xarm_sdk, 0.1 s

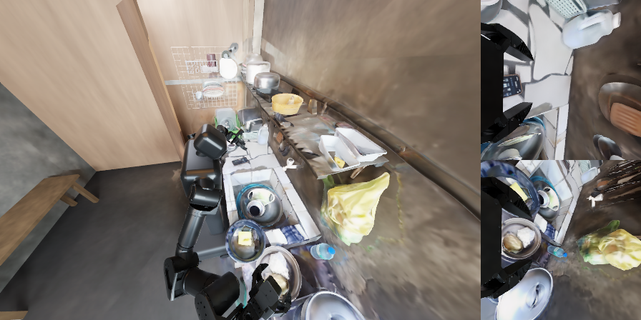R 264 -550 305, 73 39 -57, 48 -88 1, 94. L 382 486 149, 75 -9 -66, -2 -99 11, 94. Camera 100 -596 1013, 14 72 -68, 98 -19 0
right.set_servo_cartesian([263.9, -550.2, 305.1, 178.8, -55.6, 29.9])
right.set_gripper_position(850)
left.set_servo_cartesian([381.8, 486.1, 149.3, 170.4, -48.3, 6.2])
left.set_gripper_position(850)

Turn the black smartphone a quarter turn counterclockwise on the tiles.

left.set_servo_cartesian([364.6, 470.8, 114.2, 171.0, -42.5, 8.8])
